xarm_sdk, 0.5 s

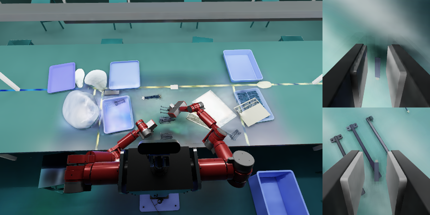R 571 -112 47, 43 47 -77, 75 -66 1, 20. L 384 58 18, 15 -24 -96, -53 80 -28, 18. Camera -139 6 1376, 48 -3 -88, -4 -100 1
right.set_servo_cartesian([570.8, -112.1, 46.8, 179.5, -39.6, 48.7])
right.set_gripper_position(218)
left.set_servo_cartesian([384.1, 57.6, 18.2, -163.8, -0.5, -146.6])
left.set_gripper_position(193)

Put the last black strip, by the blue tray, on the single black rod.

right.set_servo_cartesian([565.9, -108.1, 52.3, 179.4, -39.5, 48.7])
right.set_gripper_position(225)
left.set_servo_cartesian([385.8, 103.7, 64.4, -167.8, -2.4, -149.9])
left.set_gripper_position(379)
